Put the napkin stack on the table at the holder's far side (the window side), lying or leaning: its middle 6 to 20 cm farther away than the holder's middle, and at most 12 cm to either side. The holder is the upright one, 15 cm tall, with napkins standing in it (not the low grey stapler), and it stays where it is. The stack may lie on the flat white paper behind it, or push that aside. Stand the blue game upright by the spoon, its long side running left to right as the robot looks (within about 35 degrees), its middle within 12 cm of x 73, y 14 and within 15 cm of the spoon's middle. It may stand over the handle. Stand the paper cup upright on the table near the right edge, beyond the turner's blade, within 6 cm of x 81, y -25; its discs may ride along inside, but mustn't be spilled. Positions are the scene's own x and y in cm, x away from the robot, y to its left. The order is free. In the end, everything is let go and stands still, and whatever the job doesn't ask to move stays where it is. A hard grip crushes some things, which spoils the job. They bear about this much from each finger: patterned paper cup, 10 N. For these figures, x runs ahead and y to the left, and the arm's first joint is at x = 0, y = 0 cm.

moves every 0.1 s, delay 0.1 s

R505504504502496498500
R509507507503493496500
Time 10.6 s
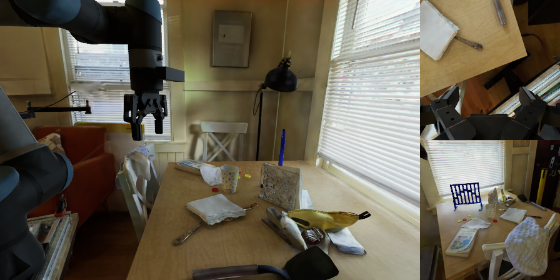C513 R463528378499600499469498405085

R518514515507485492500
R525521521509479489500
R534529529512472486500
R541534534515466483500
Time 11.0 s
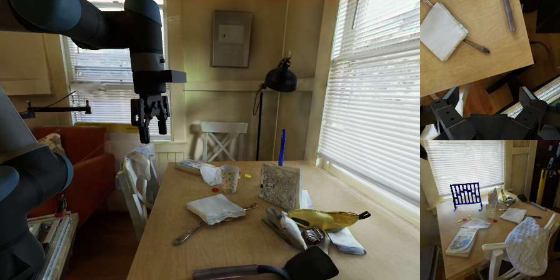C513 R467530381505600504479505402085

R545538538516462481500
R548540540517460479500
R549541541518459478500
R549541542518458478500
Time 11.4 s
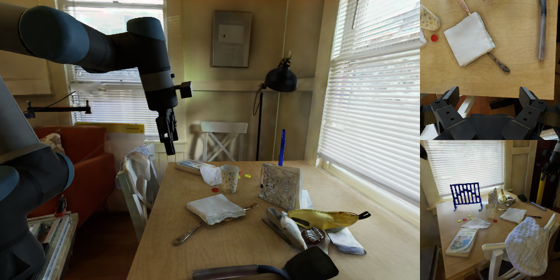C513 R478538390517596520511518402085

R549541542518458478500
R548541542518458478500
R548541542519458478500
R548542541519458478500
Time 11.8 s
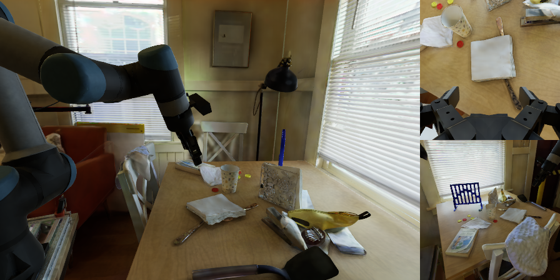C513 R491548400524588542548527416085

R547542541519458478500
R547542541519459478500
R548541541519459478500
R548540541519459478500
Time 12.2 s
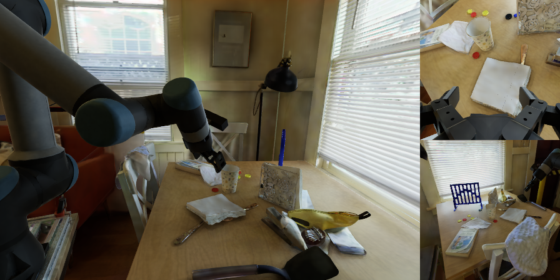C513 R503558410520576562578526443085

R549540541519459478500
R548540541519459478500
R547544546519460478500
R545548551519462479500
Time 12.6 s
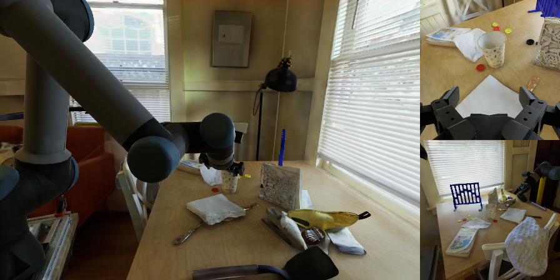C513 R515567420508562578596516478085

R538554559518471484500
R531559566517479489500
R521555562513487494500
R514549556510493497500
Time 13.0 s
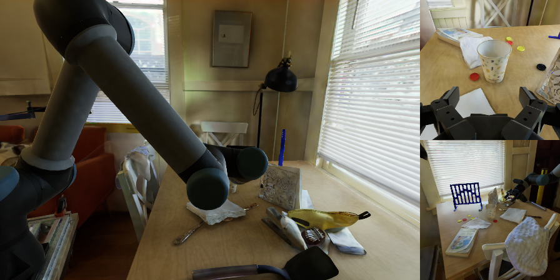C513 R525579433494549587600503505085

R508538544507496499500
R504529533505498499500
R502519522503499500500
R500512513
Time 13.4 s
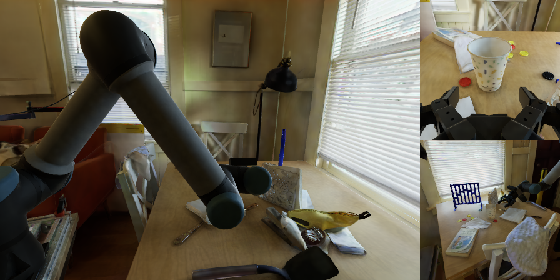C513 R528588444491544590600500510085

R500507507
R499504504
R499502502
R499502502
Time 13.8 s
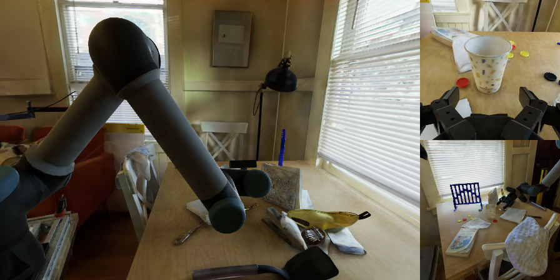C513 R528590447491543590600500510085

R499501501
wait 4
R498505511
R497510522
R496516535
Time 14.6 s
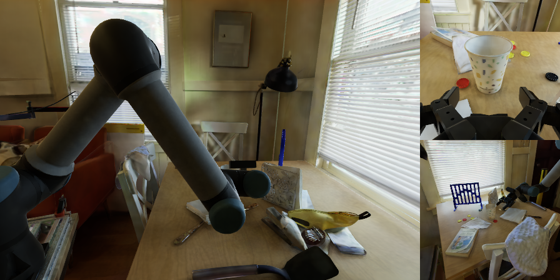C513 R528591448491542590600500510085

R495520544
R495521546
R495520546
R495517541
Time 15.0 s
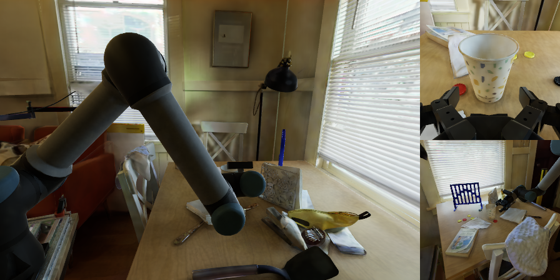C513 R527595456491542590600501510085

R496514537
R497511530
R497508525
R498505517
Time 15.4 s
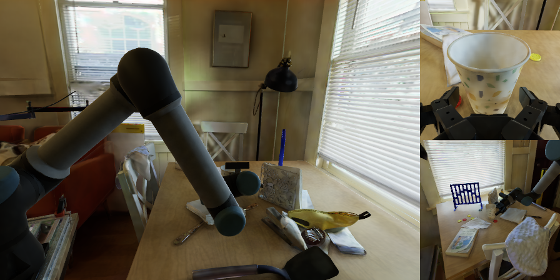C513 R526599466491542590599501510085

R499503511
R500502506500500500489
R500501503500500500489
R501501502500500500489
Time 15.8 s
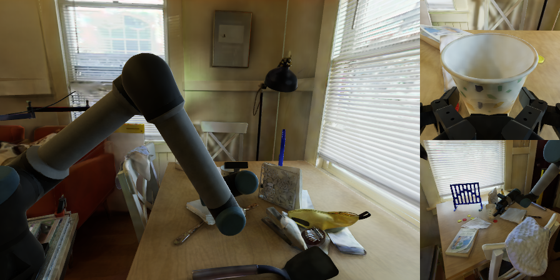C513 R526600469491542590599501510085

hold
hold
hold
hold
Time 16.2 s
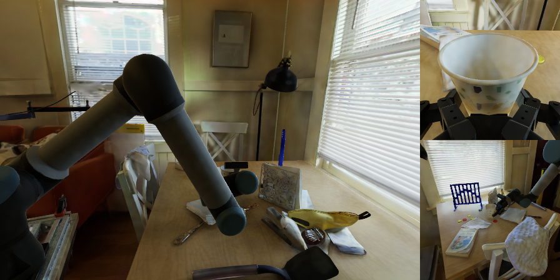C513 R526600470491542590599501510074

hold
R500494499
R499488499
R499482499
R499477499
R500468499
R500460499
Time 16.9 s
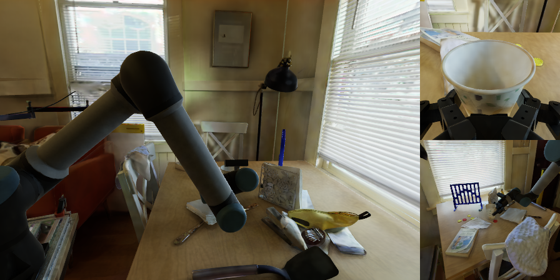C513 R526597470491542590599501510074

R500458499
R500458499
R499464499
R499469499
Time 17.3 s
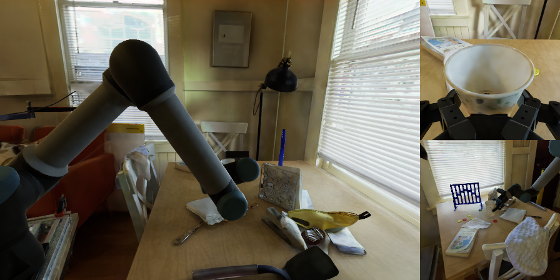C513 R526588470491542590599501510074

R499478499
R499485499
R499491499
R499494499
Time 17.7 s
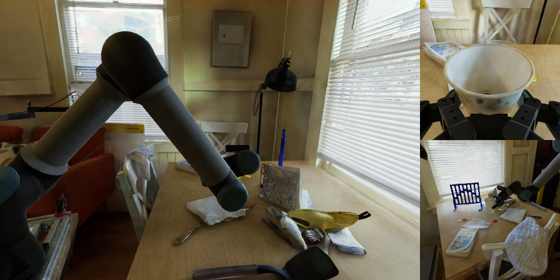C513 R526583470491542590599501510074

R499497499
hold
hold
hold
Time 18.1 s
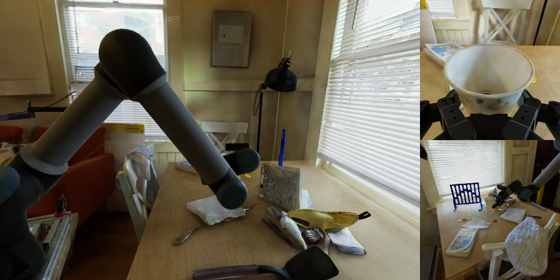C513 R525581470491542590599501510074

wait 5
R506497488
R511492476500502500500
R520485455
R527478439500504500500
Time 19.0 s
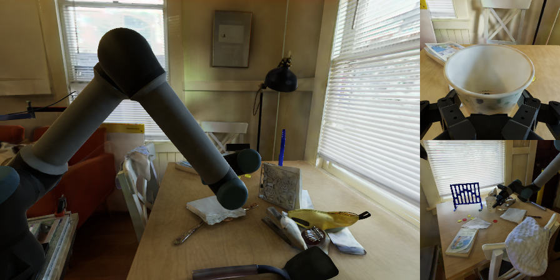C513 R527581467491542590600501510074

R534475426500505500500
R539474418500506500500
R545478415500508500500
R549482414501510500500
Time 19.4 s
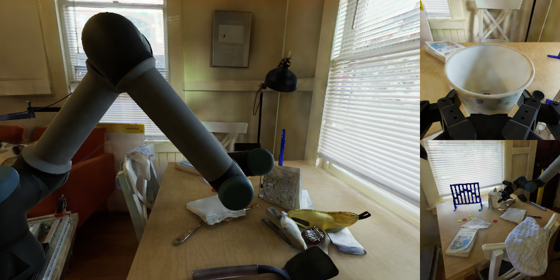C513 R534576451495543590600501506074

R554486414501511500500
R557490415501512500500
R559493415500513499500
R561495416500513499500
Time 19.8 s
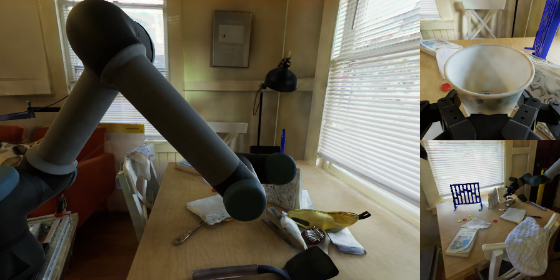C513 R547573430502542591600501497074

R561497416500513500500
R562499416500513500500
R562499416500513500500
R562500415500514500500
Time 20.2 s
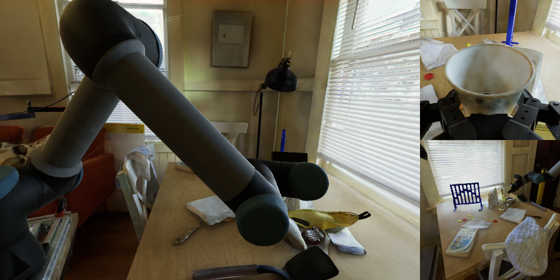C513 R561572410513542590599500486074

R561500415500514500500
R561500415500514500500
R561503416500514501500
R562506417500513501500
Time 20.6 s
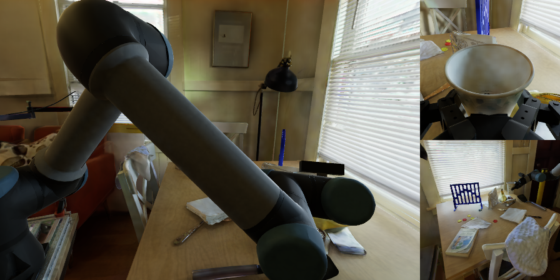C513 R576572390523542588597500475074

R559515426500512501500
R555524434500512501500
R548537450501510500500
R543548462501509500500
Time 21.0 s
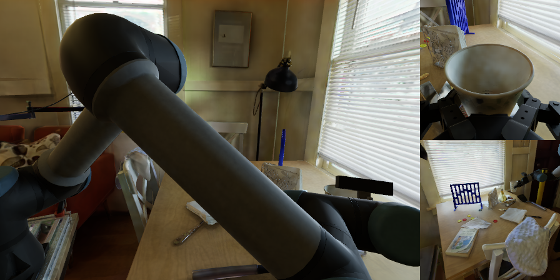C513 R590575371532543585594500465074

R535552474501507500500
R529553483500505500500
R520546490500504500500
R514539494
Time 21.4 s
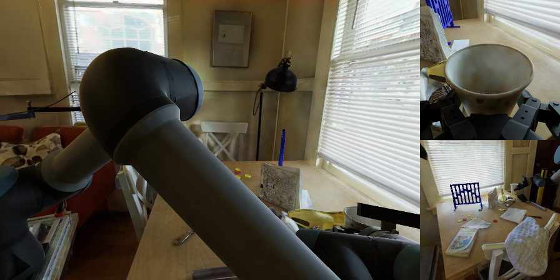C513 R599587364537542583591500459074

R508532497
R505527498
R503519499500500500511
R502513500500500500511
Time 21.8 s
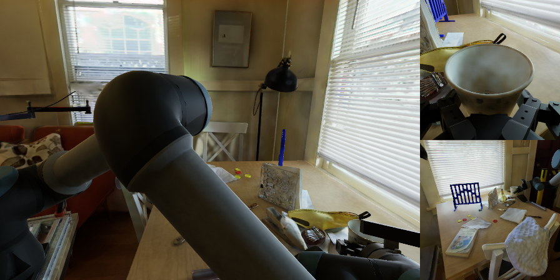C513 R602595363539542582590500457074

R501507500500500500511
R501504500500500500511
R500502500
hold
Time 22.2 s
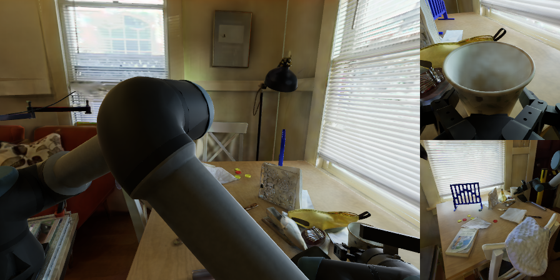C513 R602597363539542582590500457085

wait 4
R496495491
R491491481
R486485472500500501500
R481478466
R474464465498501506500
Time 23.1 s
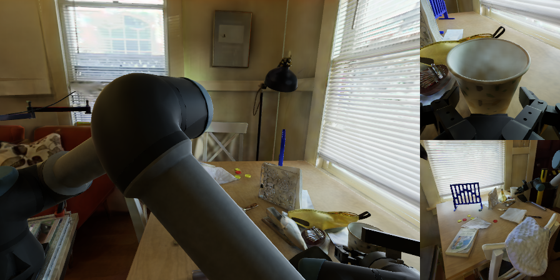C513 R601597360539542582590500457085

R468451467497502511500
R454440477494503519475
R441433486491504526475
R427446509489504532475
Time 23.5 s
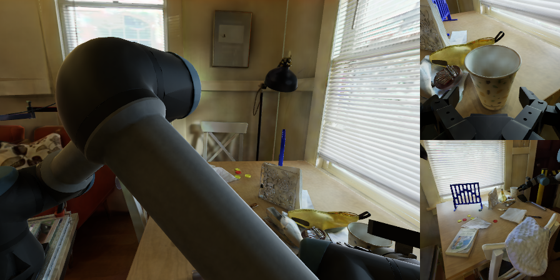C513 R593587351536548580589507456085

R417462528487504536490
R411479545487504537484
R408491557486504538500
R407499564486504538500
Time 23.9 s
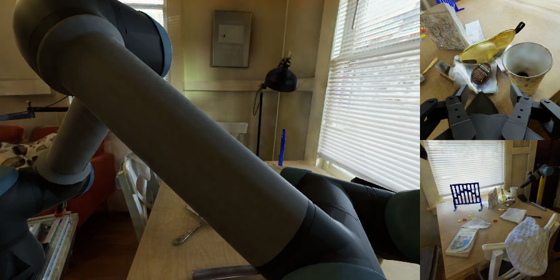C513 R575577355523564574583527451060

R406502567486504539500
R406504568486504539500
R406504568486504539500
R406504568486504539500
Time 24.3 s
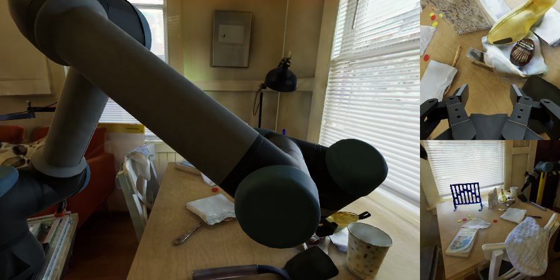C513 R554578371502576565569546444060

R406504569486504538500
R412514566487503534500
R417524564489503530500
R434532552492502521500
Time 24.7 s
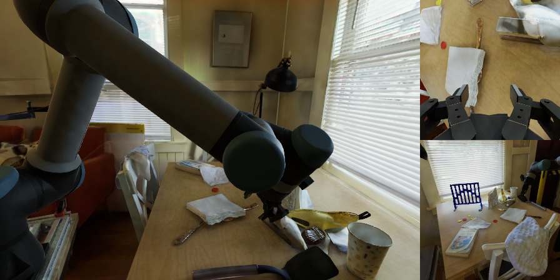C513 R535579385482579558552558437060

R450537542495501513500
R465532530497501507500
R477528521498500504500
R485519514
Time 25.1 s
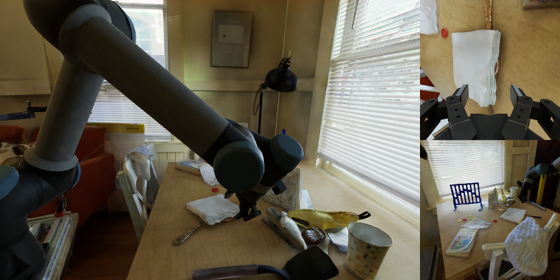C513 R520588398470579553541562433060

R490512509
R494507506
R495504504
R496502503
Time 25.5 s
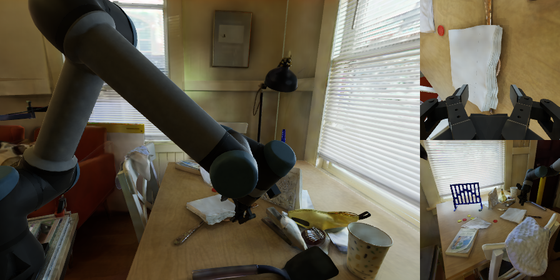C513 R517591400469579553540561432060

R497501502
R497501502
R498501501
hold
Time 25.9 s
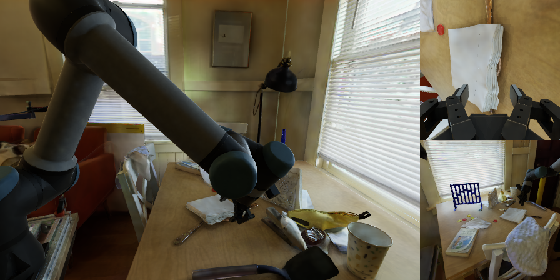C513 R517592400468579553540562432060

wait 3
R498505505
R495510511
R492516517
R489519521
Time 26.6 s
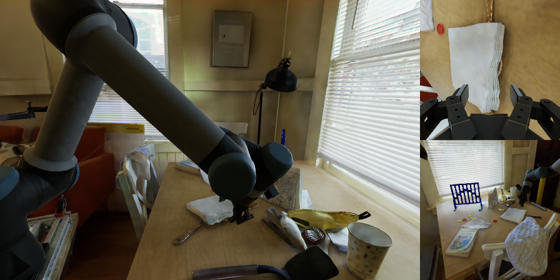C513 R516593401468579553540562432060

R489518520
R490516519
R491512516
R492510514
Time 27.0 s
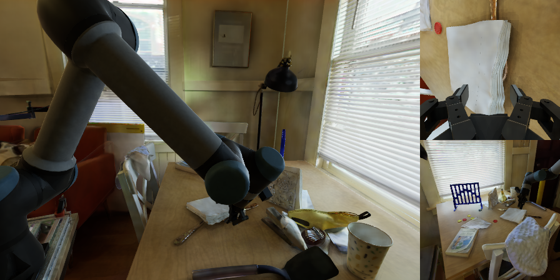C513 R514597406468579553540561432060

R495506510
R497504507
R498502504501500500460
R499501502501500500460
